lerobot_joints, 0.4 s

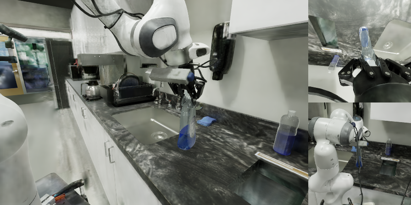R joints -1 -16 -22 -143 0 152 -14, 504 -199 223, 42 -6 -91, 16 99 1, 41. Camera -15 -391 372, 79 54 -27, 56 -83 0
{"j1.pos": -0.6, "j2.pos": -16.2, "j3.pos": -22.3, "j4.pos": -143.0, "j5.pos": -0.1, "j6.pos": 152.4, "j7.pos": -14.3, "grip.pos": 46}

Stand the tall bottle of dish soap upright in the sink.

{"j1.pos": -0.9, "j2.pos": -16.7, "j3.pos": -21.9, "j4.pos": -142.8, "j5.pos": -0.4, "j6.pos": 152.1, "j7.pos": -14.0, "grip.pos": 1}
